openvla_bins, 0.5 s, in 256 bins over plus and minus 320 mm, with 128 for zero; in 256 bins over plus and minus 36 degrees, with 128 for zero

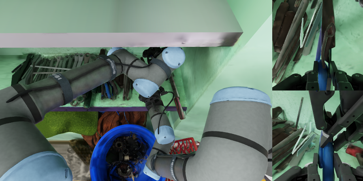R 63 -39 788, -18 -74 65, 92 -35 -15, 28. L 60 -74 779, -21 12 97, 93 -27 24, 22. Camera 756, 0 -48 -87

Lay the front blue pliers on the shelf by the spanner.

128 128 128 128 128 129 1 128 128 128 128 128 128 93
